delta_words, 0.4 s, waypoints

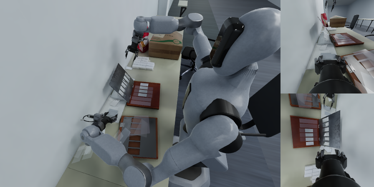R -87 600 950, -32 94 5, -93 -33 14, 60. L -209 835 570, 23 52 82, 96 0 -27, 74. Camera 876, 0 73 68, 100 0 0

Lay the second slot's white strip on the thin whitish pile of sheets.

R right 0 tipaway 0 open 1 L left 23 down 27 near 5 tipaway 0 close 10
